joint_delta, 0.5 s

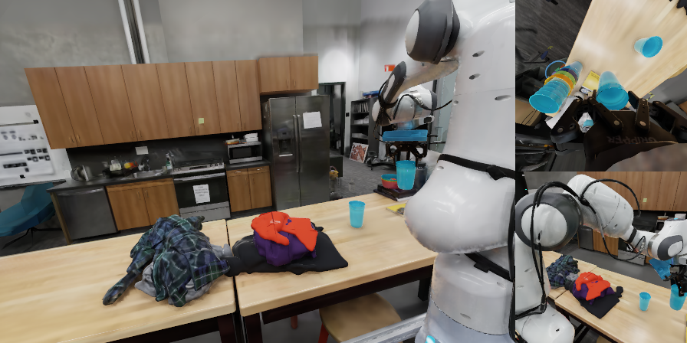R joints -5 0 -33 -122 -7 134 27, 455 -380 312, 9 -20 -98, 87 49 -2, 73. Camera -208 434 566, 94 -23 -26, -26 -96 -9

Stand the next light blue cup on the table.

R508569518471555586505460
